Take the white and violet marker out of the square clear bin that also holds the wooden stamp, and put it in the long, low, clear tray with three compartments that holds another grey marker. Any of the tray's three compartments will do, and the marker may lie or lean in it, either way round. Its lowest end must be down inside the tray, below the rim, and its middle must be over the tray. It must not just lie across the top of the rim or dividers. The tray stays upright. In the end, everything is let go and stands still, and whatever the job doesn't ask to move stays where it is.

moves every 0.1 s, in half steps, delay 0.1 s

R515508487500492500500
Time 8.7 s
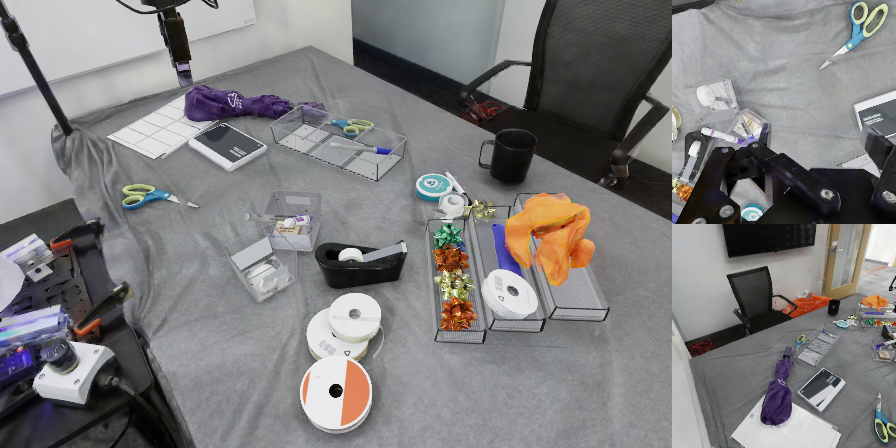C543 R430576427494600495461502592088e342469366

R534516475502484499500
R564534451503472498488
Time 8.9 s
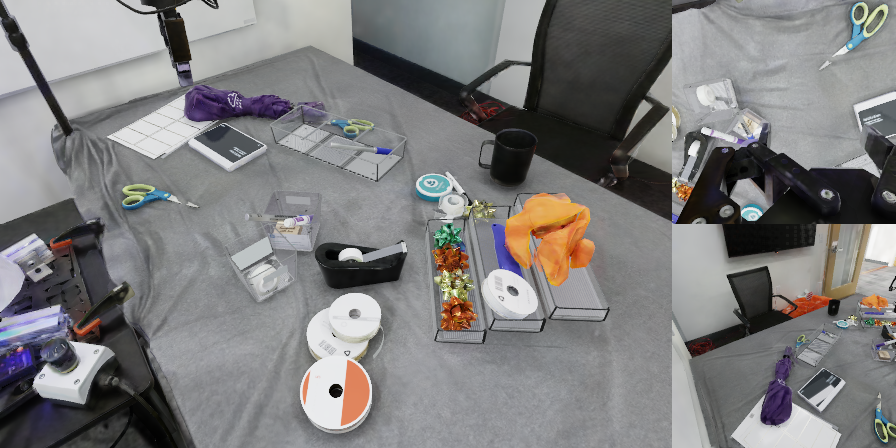C543 R432577426494600496457501590087e343469366

R589548432503462498488
R611568414502450496480
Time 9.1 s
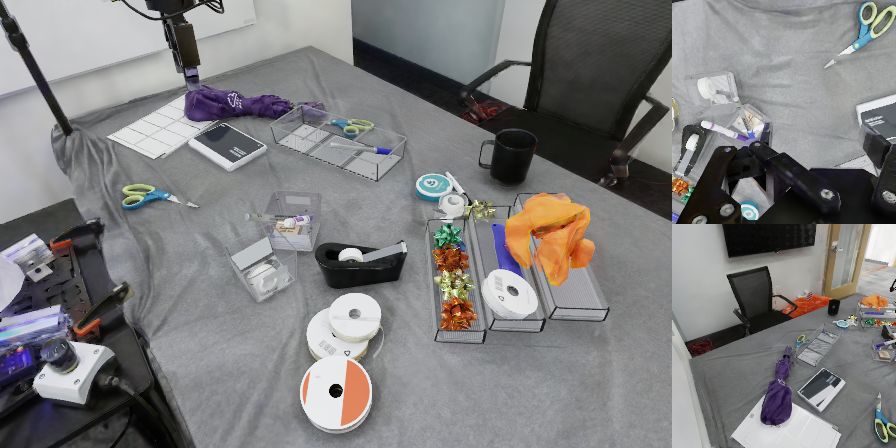C543 R436579423494600496452500588076e345470366

R624580408502444496490
R628590407502440496480
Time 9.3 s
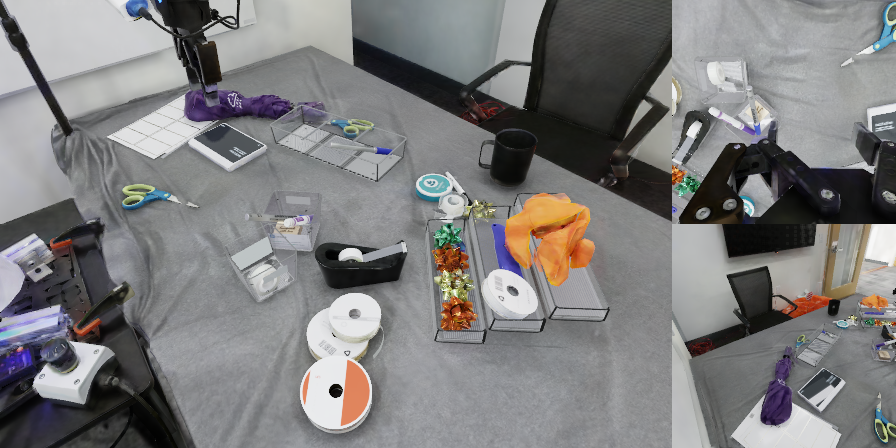C543 R444585415496600497441500580065e350470368

R629594412502438496490
R628600417502436496482
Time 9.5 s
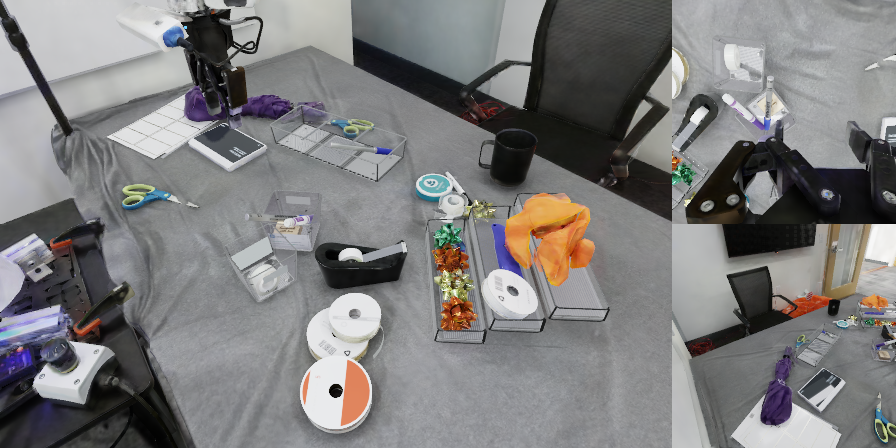C543 R452592408497600498429499571055e356471369

R625606421502436496491
R611604436503442498492
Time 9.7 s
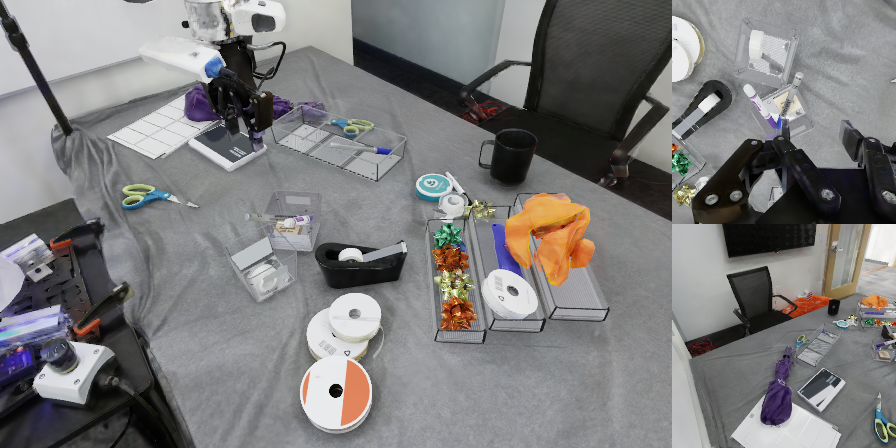C543 R461599401499600497419500558046e364473372

R599600449506450498500
R577580467506460498500
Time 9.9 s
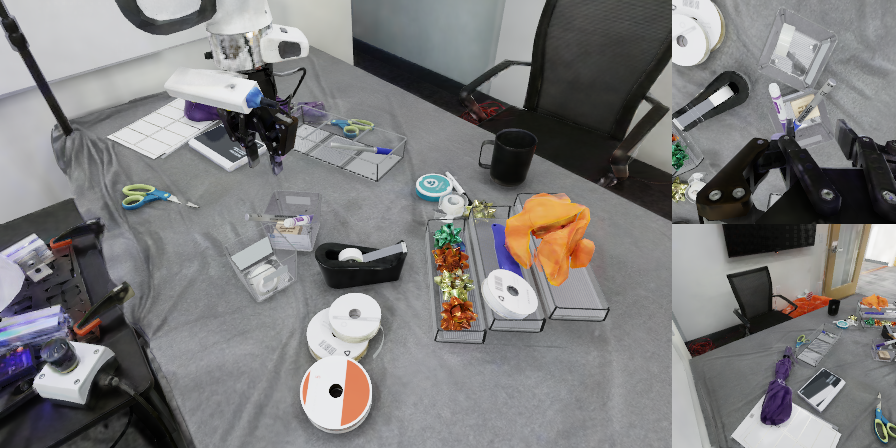C543 R467607396499600498412500547046e371476374

R563562479505470497500
R543534492503480498500
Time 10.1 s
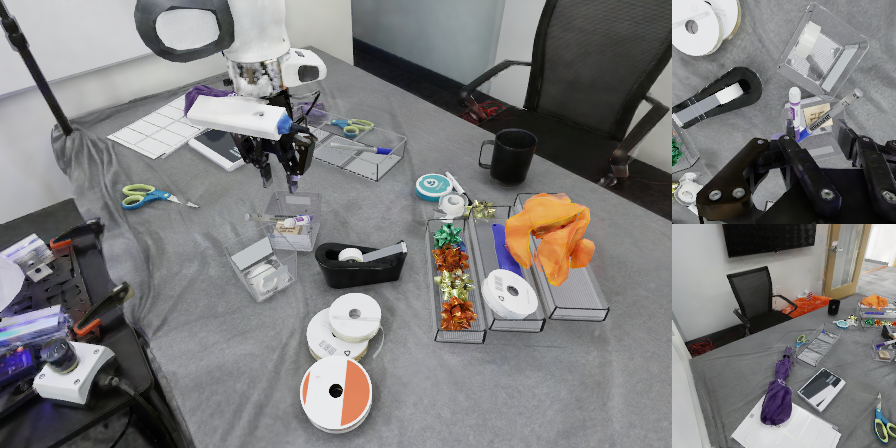C543 R471613393499600498408500539046e377479375

R528514502503488498500
R519500506503494498500
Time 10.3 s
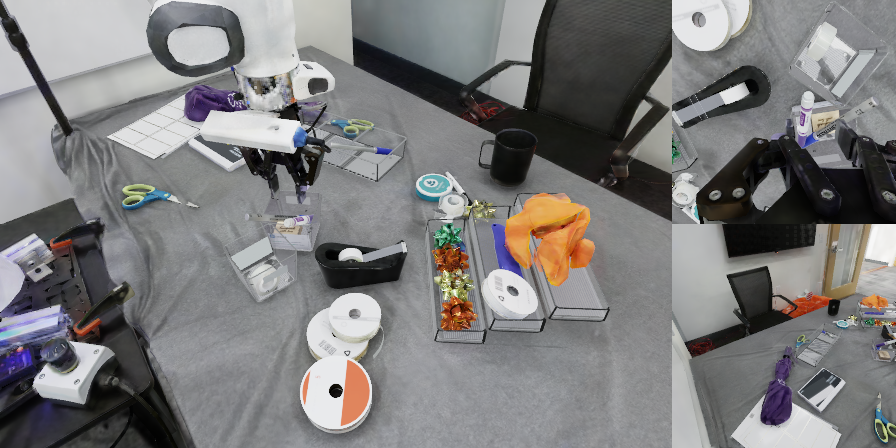C543 R473615392499600498407500536046e379480376

R516496509
R513496508
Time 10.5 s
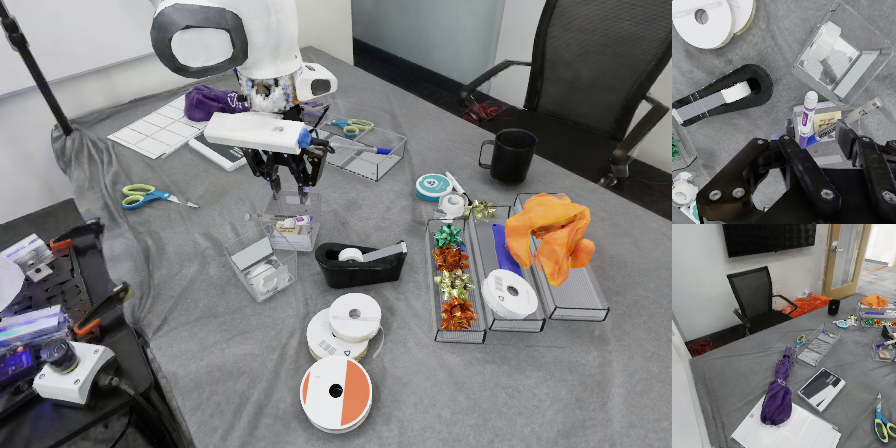C543 R473615392499600498406500535046e380480376

R512496507
R509498506
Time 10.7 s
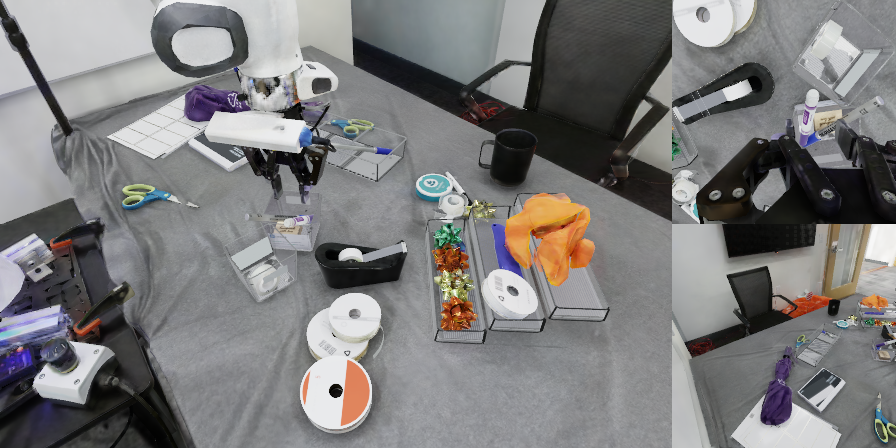C543 R474615393500600499406500535046e380480376

R507500503
R503502501
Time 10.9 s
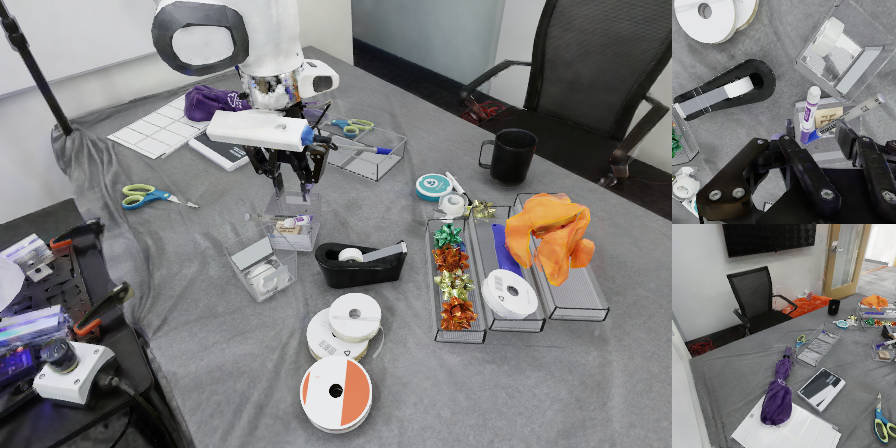C543 R475614393500600499406500534046e380480376

hold
hold
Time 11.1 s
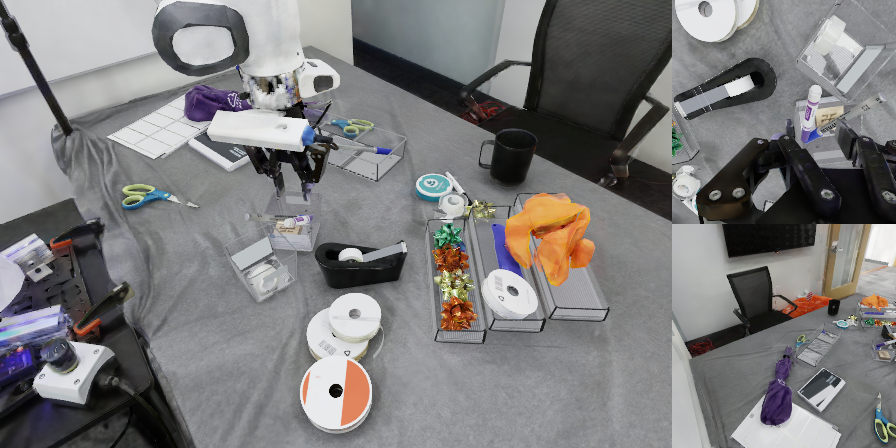C543 R475615393500600500406500534046e380480376

hold
hold
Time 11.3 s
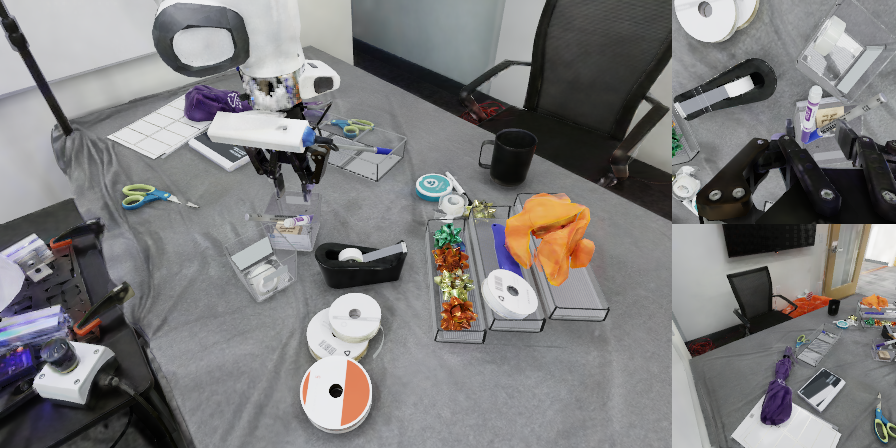C543 R475615393500600500406500534046e380480376

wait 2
R495516493
R492534488
R487554485
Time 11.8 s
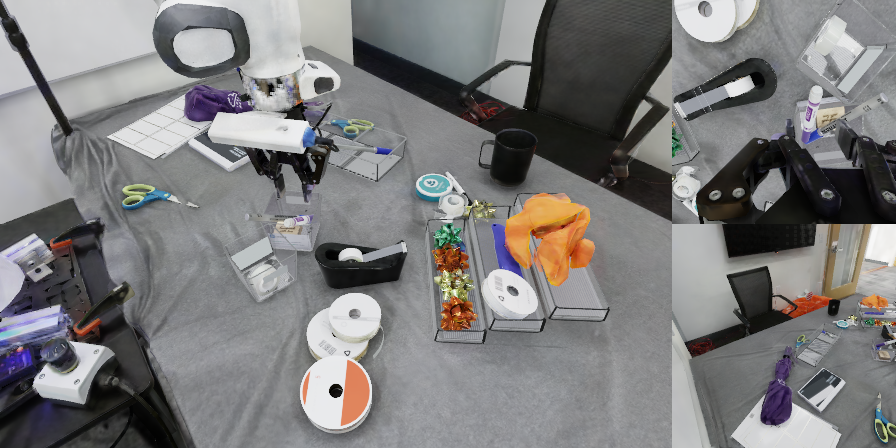C543 R475617393500600500406501534046e381481376

R483570482
R481568486
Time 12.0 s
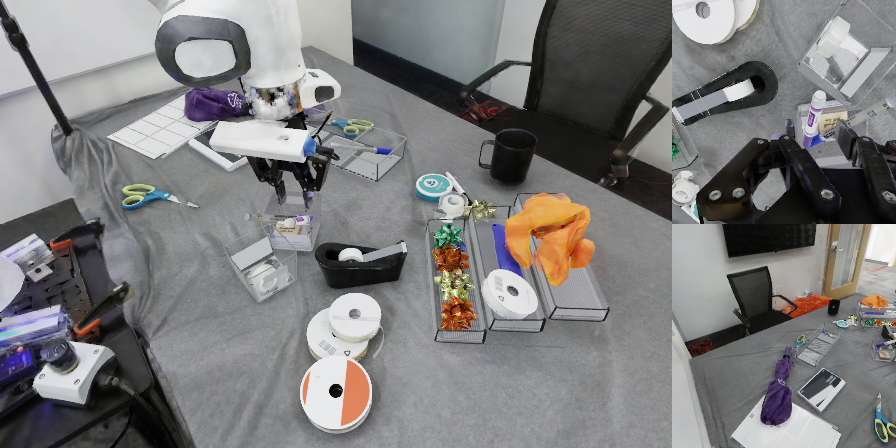C543 R475620392500600500406500534046e383482377

R484562491
R488544496
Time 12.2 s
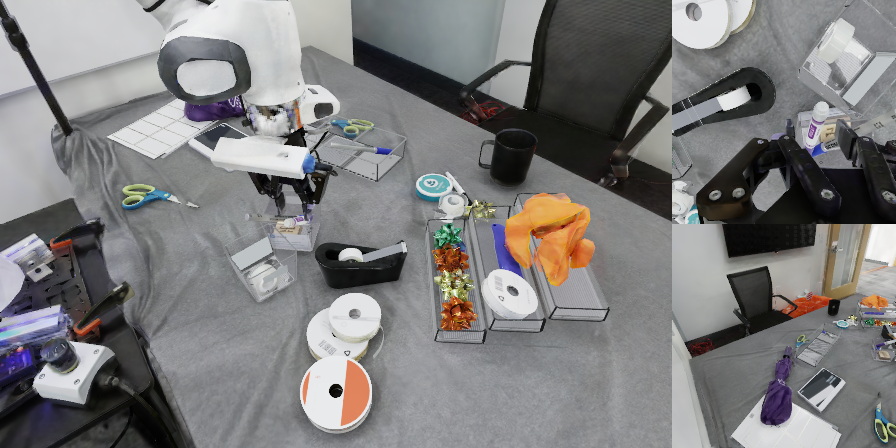C543 R474626391500600499406500535046e386484377

R492530498
R492516498
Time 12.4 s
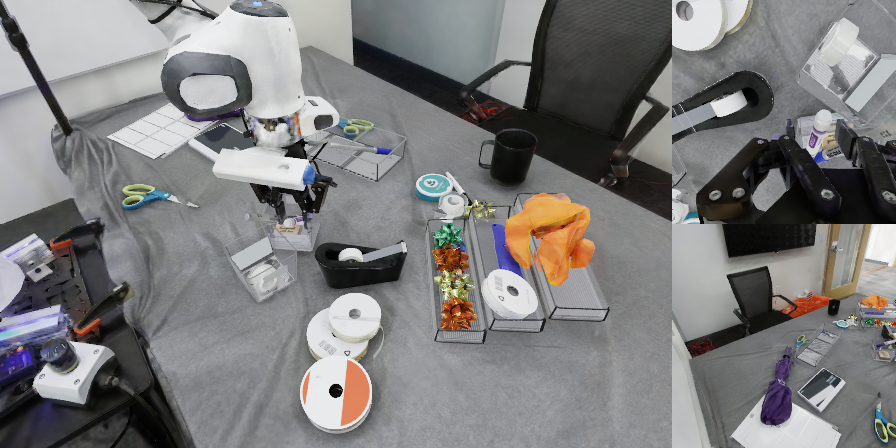C543 R473629391500600499406500535046e387485378

R493506500
R494500499
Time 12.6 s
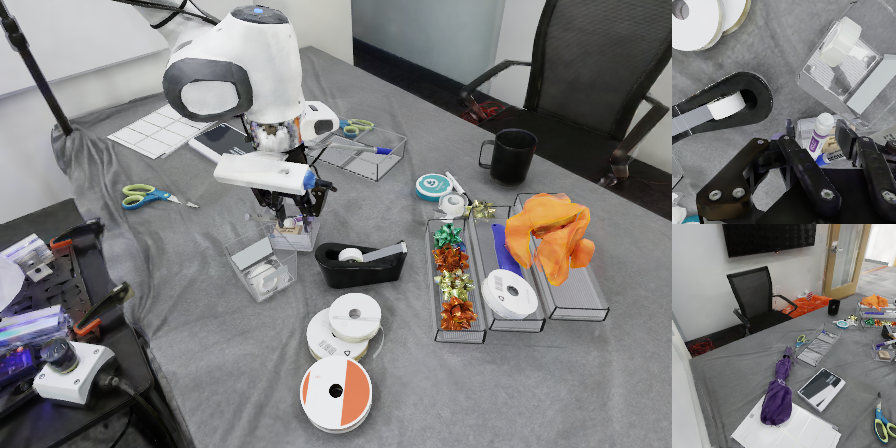C543 R473630391500600499406500535046e388486378

R494498499
R494498499
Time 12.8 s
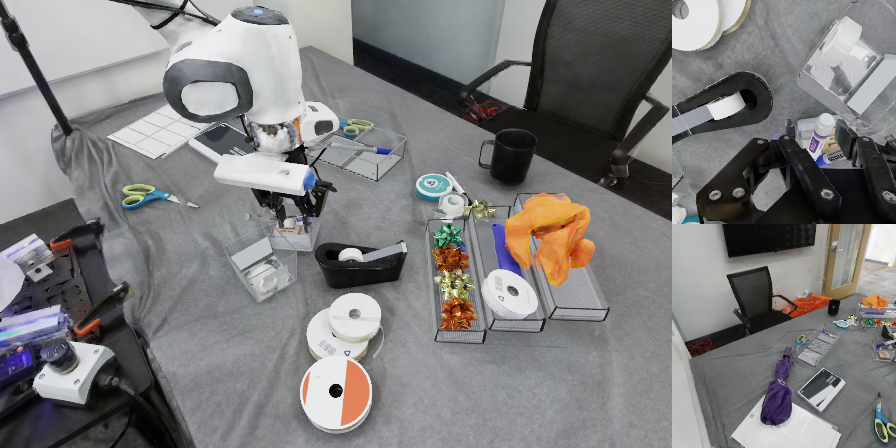C543 R473630391500600499406500534046e388486378

R493498500
R493498500
R493498500
R493498497
R494496499
R494496499
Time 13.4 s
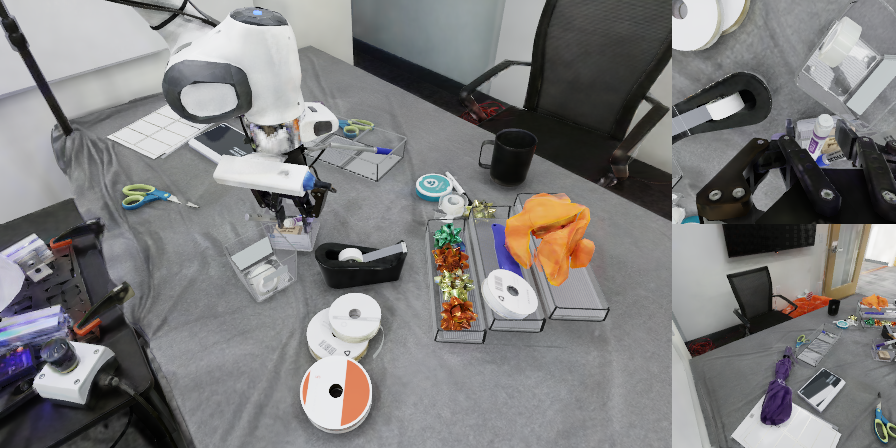C543 R473630390500600499406500534046e388486378

R497494499
R497494499
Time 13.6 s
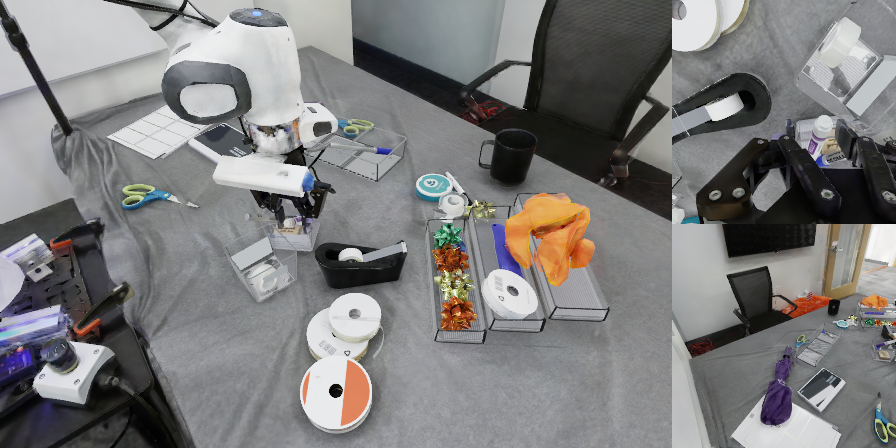C543 R473630390500600499406500534046e388486378

R497494499
R497496499
hold
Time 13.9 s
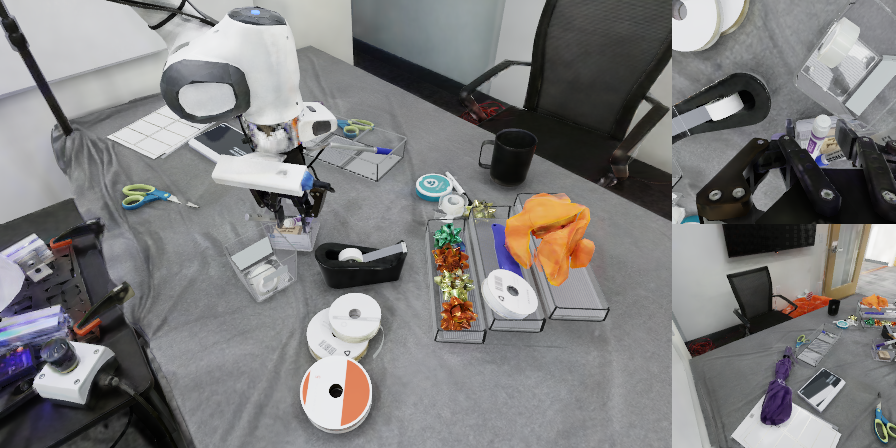C543 R473630390500600500406500534046e387485378

hold
hold
